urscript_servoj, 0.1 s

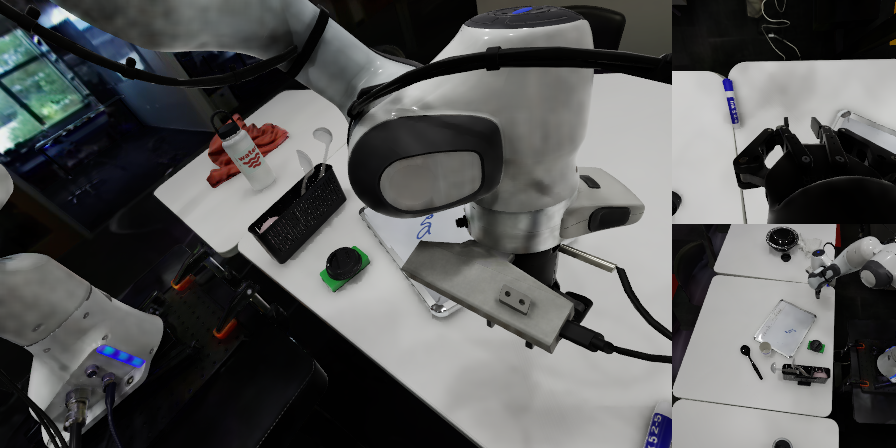R joints -44 45 -8 -104 0 143 -46, 372 -489 85, -14 2 -99, 10 100 0, 44. Camera 172 -594 508, 37 70 -61, 62 -68 -39
servoj([-0.7677, 0.7828, -0.1369, -1.8086, 0.0003, 2.4949, -0.7994])
rq_move(127)

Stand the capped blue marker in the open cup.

servoj([-0.7909, 0.9006, -0.1570, -1.5953, -0.0306, 2.3698, -0.8349])
